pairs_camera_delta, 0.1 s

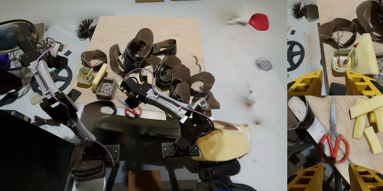R -62 36 909, -26 21 94, 70 -64 33, 32. L -452 -202 896, 20 -28 94, 95 29 -11, 27. Camera 963, -2 -47 -88

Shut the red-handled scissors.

R: position x=+4 y=+2 z=+0 rotation rx=-0.3 ry=+0.5 rz=-1.3 grip=-1 | L: position x=+1 y=+17 z=+26 rotation rx=-4.8 ry=+2.7 rz=-0.8 grip=+1
